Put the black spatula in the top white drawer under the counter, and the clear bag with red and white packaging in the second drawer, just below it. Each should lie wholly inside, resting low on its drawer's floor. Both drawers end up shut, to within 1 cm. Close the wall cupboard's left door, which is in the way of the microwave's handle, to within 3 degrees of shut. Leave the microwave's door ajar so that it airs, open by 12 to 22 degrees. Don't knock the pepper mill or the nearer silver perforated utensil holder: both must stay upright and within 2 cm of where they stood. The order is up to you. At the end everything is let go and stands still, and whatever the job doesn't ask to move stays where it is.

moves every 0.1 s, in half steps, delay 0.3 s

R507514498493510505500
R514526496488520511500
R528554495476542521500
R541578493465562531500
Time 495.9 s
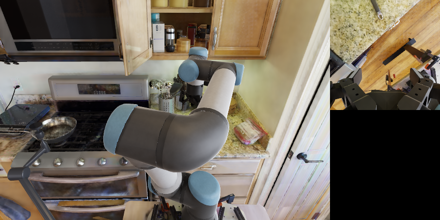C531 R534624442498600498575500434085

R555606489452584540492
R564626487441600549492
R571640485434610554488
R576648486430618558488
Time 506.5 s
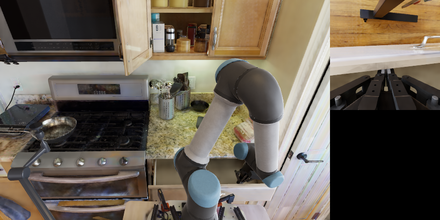C531 R602722417474597501403474498001

R501500493
R501500493
R501500496
hold
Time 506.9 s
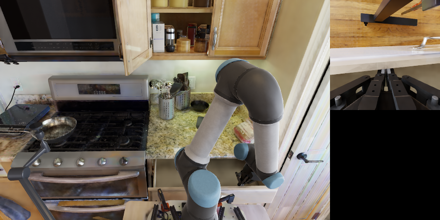C531 R602722415474597500403474498001

hold
hold
hold
hold
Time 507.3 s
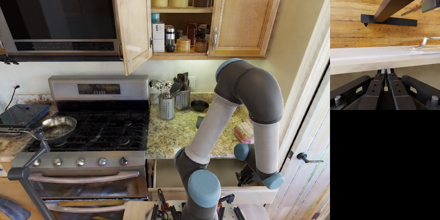C531 R602722415474597499403474498001

R503480505
R504460511
R506418527503502500499
R507382541504502498499
R499346568512502492514
R492320588519504487514
R477316618526508483527
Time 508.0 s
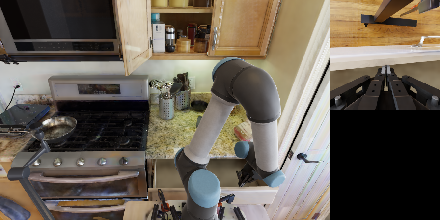C531 R603717416475597500403475499001

R463316640528510480527
R443344665524516479528
R426372685521520479523
R410408700516524482522
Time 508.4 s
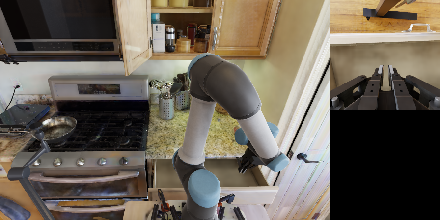C531 R602696427480598508402480499015

R398438711512526484518
R391460718508528485519
R386476722505530486516
R383486722503532487518
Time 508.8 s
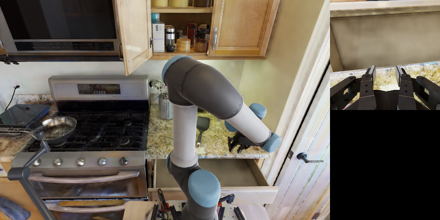C531 R594682448490598516401489507038

R382492723503532487516
R388494707503530487516
R394496694502528489513
R413498657502522491510
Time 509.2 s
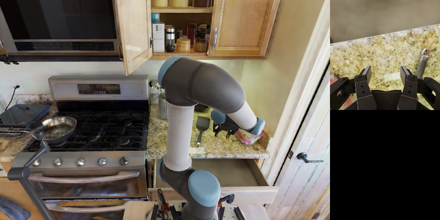C531 R581679474498598518402495520054

R429498627501516493508
R450500587501510496500
R468500555501506498500
R481502531
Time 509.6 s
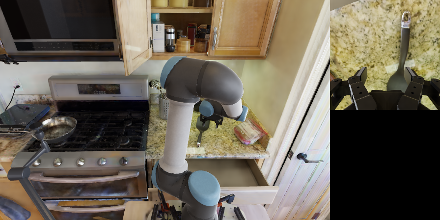C531 R570678495505598519405499530068

R488502516
R492502509
R493502508
R495502506
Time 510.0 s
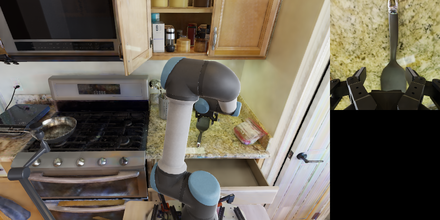C531 R567678501507598519406500533070

R496502505
hold
hold
hold
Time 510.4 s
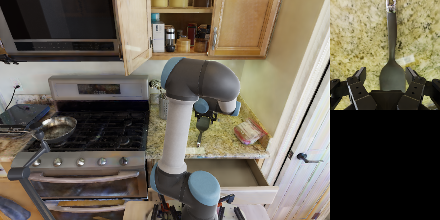C531 R566678502507598519406500533070

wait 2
R494520492493500502500
R486540485486498504500
R473576473475496507488
R461604466465494509488
R462610467465494509482
R467608471469496508482
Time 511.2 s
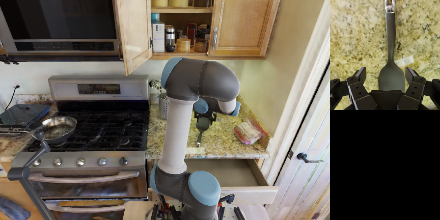C531 R565681502505599516405500532070

R477594477479498506485
R486582485486498504488
R492560491493500502483
R497542495496500502484
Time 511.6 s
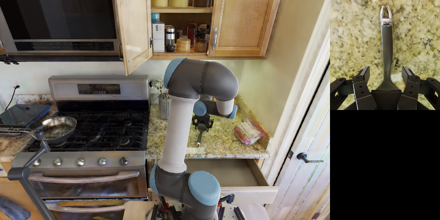C531 R560694498501600503405500530053

R497528495497500500460
R498518496497500500460
R498512496497500500461
R500508494498500499464
